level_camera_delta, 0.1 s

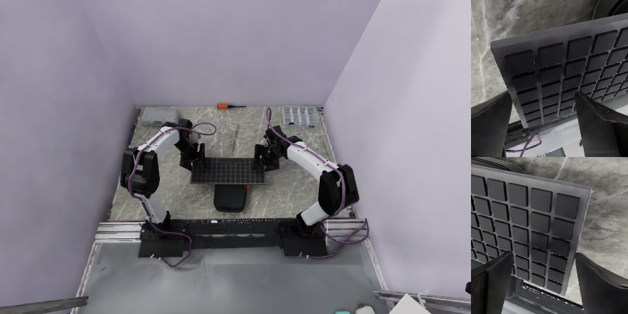R 133 856 455, -37 90 22, 93 37 6, 66. L -164 867 461, 35 94 -3, 94 -35 0, 66. Camera 955, 2 86 51, 100 -2 0

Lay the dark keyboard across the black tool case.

R510493504504502499499 L496482504505501498498
